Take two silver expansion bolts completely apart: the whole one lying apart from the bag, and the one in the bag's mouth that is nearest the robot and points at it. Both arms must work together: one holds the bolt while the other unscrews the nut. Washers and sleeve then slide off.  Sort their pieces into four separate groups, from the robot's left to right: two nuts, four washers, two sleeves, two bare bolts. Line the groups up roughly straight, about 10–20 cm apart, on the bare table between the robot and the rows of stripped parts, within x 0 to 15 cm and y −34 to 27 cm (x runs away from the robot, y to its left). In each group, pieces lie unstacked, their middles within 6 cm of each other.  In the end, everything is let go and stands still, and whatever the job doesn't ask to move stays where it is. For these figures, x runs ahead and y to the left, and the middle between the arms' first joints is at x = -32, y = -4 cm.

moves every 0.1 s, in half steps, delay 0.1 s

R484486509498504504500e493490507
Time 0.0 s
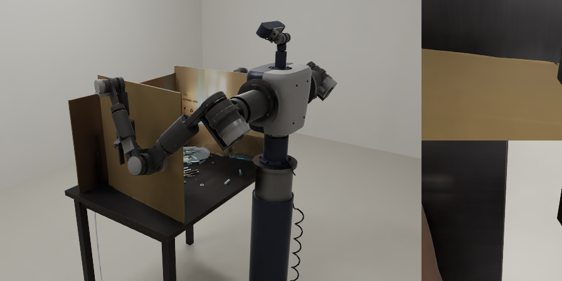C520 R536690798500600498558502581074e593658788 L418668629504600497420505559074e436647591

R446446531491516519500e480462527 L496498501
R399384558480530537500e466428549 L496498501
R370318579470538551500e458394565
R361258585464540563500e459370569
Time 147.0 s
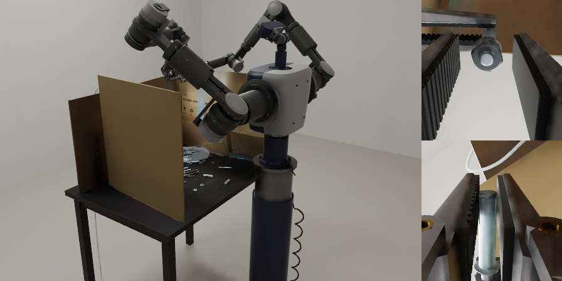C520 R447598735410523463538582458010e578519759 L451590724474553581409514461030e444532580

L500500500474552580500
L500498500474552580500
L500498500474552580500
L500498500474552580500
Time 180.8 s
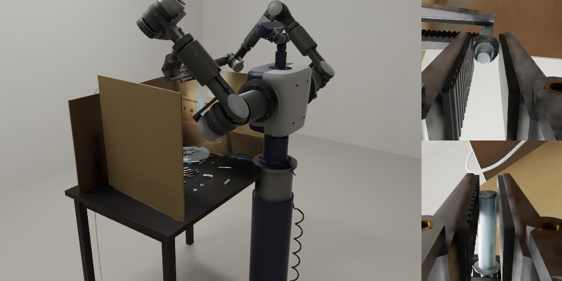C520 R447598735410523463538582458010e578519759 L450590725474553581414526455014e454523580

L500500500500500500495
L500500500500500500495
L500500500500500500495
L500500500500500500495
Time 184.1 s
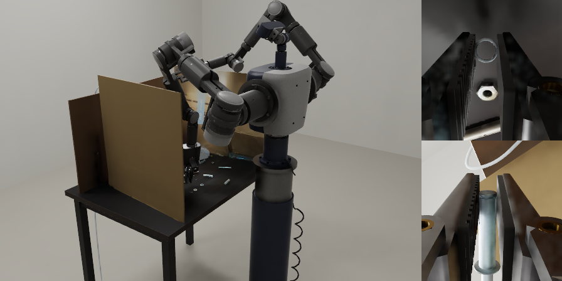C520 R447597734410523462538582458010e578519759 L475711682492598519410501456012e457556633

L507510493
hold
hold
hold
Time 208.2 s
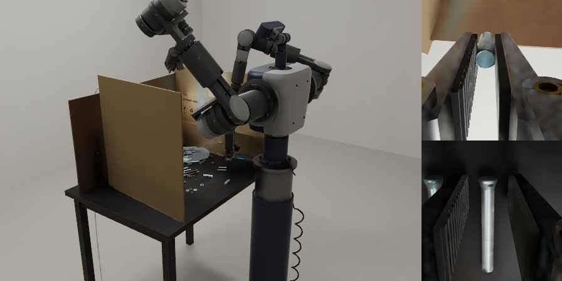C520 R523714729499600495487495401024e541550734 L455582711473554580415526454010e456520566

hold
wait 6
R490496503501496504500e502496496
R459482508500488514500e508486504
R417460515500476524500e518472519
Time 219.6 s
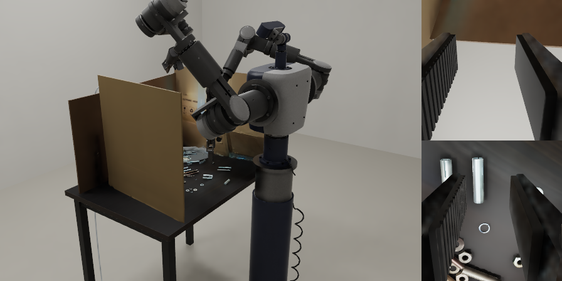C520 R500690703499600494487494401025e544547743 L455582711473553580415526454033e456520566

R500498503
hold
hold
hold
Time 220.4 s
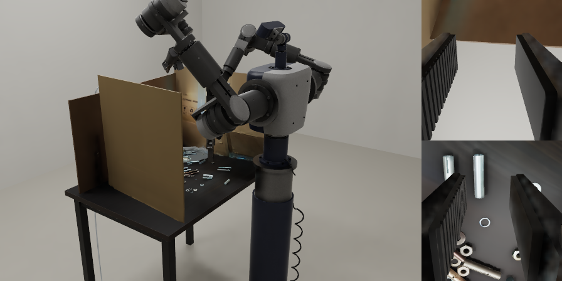C520 R500689703499600494487494401025e545545744 L455582711473553580415526454033e456520566

hold
hold
hold
hold
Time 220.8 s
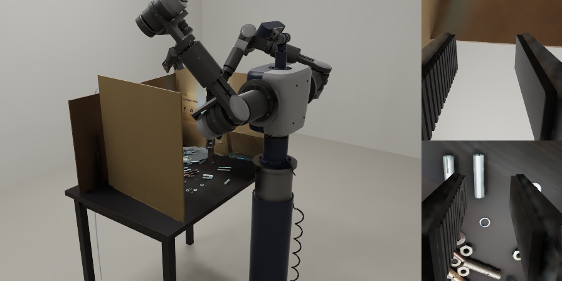C520 R500689703499600494487494401025e545545744 L455582711473553580415526454033e456520566

hold
hold
hold
hold
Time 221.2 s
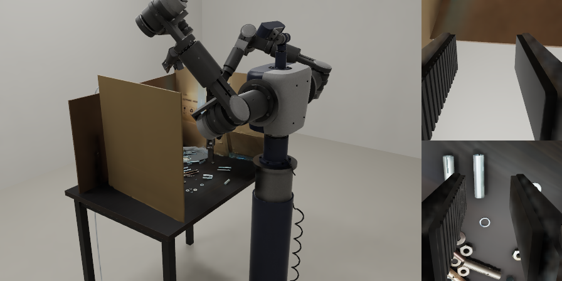C520 R500689703499600494487494401025e545545744 L455582711473553580415526454033e456520566

done
